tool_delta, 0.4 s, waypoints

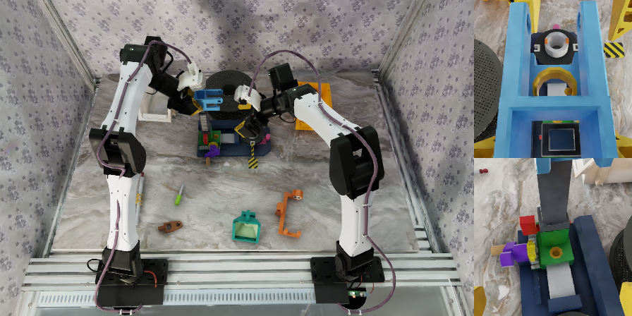R -1 782 587, -80 59 12, 14 -1 99, 80. L -124 733 608, 72 70 0, 1 0 -100, 40. Camera 947, -1 87 49, 100 1 0

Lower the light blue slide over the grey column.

R500500500500500500500 L494503506501500500487
